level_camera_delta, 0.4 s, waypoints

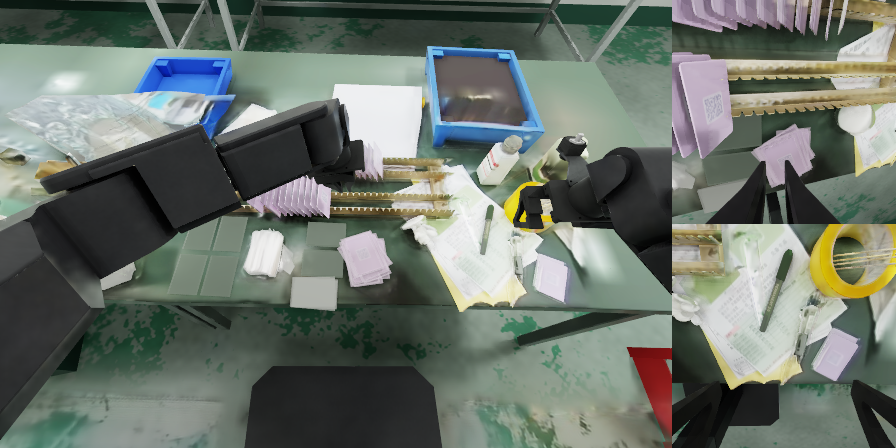R 368 447 261, 0 99 17, 100 0 0, 99. L 18 484 362, 22 97 0, 97 -22 0, 14. Base. Camera 618, 0 87 50, 100 0 0

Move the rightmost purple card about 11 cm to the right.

R500500500 L500500500500500500501 B519497500
